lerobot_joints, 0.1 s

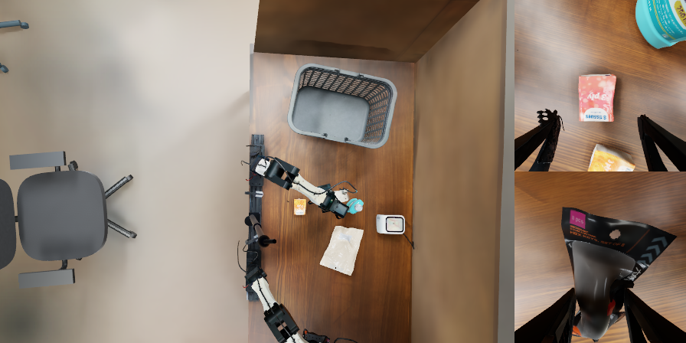R joints -49 115 88 -54 -5 -37, 281 -555 76, 15 -5 -99, -21 -98 2, 48. L joints -28 101 71 -49 -10 -43, 329 113 90, 24 8 -97, 28 -96 -1, 82. Camera -56 186 2009, 3 2 -100, 100 3 3
{"right_j1.pos": -49.2, "right_j2.pos": 115.2, "right_j3.pos": 87.5, "right_j4.pos": -54.1, "right_j5.pos": -4.7, "right_j6.pos": -37.1, "right_grip.pos": 45, "left_j1.pos": -27.6, "left_j2.pos": 101.4, "left_j3.pos": 70.5, "left_j4.pos": -49.5, "left_j5.pos": -10.5, "left_j6.pos": -43.0, "left_grip.pos": 78}

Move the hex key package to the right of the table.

{"right_j1.pos": -52.8, "right_j2.pos": 122.2, "right_j3.pos": 94.6, "right_j4.pos": -52.5, "right_j5.pos": -10.1, "right_j6.pos": -43.0, "right_grip.pos": 3, "left_j1.pos": -27.6, "left_j2.pos": 101.4, "left_j3.pos": 70.5, "left_j4.pos": -49.5, "left_j5.pos": -10.5, "left_j6.pos": -43.0, "left_grip.pos": 78}
